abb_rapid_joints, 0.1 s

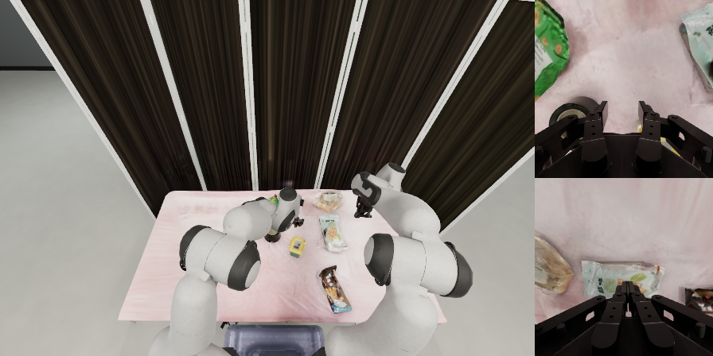R joints -21 16 2 -111 11 122 17, 574 -405 200, -1 19 -98, -100 -6 0, 1. L joints -21 25 -9 -114 7 153 -57, 575 -83 121, 19 -12 -97, -39 -92 4, 40. Camera -67 40 1153, 68 0 -73, 0 -100 0
T_ROB_R: MoveAbsJ [-20.5,15.8,2.1,-110.5,11.4,121.9,16.7], vmax, fine, tool0;
T_ROB_R: g_MoveTo 1.5;
T_ROB_L: MoveAbsJ [-21.3,25.5,-8.9,-114.3,6.9,152.5,-57.1], vmax, fine, tool0;
T_ROB_L: g_MoveTo 39.7;

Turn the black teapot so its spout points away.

T_ROB_R: MoveAbsJ [-20.5,15.4,2.2,-110.9,11.4,121.9,16.5], vmax, fine, tool0;
T_ROB_R: g_MoveTo 0.1;
T_ROB_L: MoveAbsJ [-22.9,26.0,-5.3,-111.7,6.5,146.4,-68.2], vmax, fine, tool0;
T_ROB_L: g_MoveTo 39.9;
